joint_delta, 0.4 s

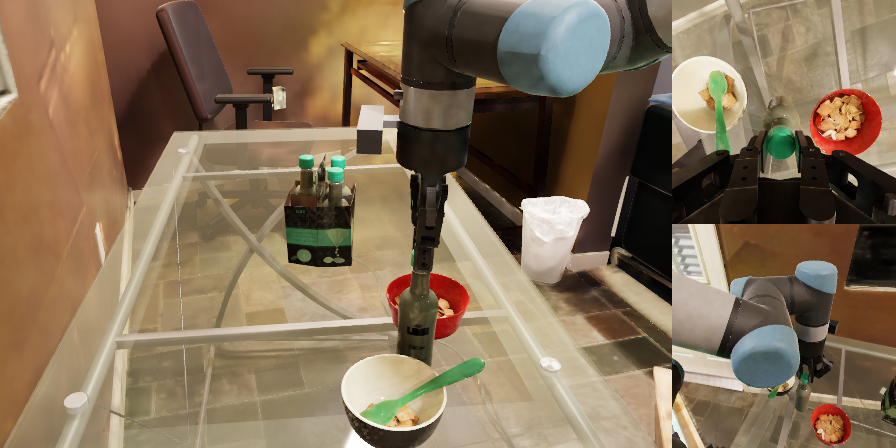R joints -216 -95 123 -118 -90 -52, 411 -135 178, 1 -1 -100, 28 -96 1, 24. Camera 295 433 497, 33 -83 -45, -93 -37 0

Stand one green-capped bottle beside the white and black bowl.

R500500509494501500518
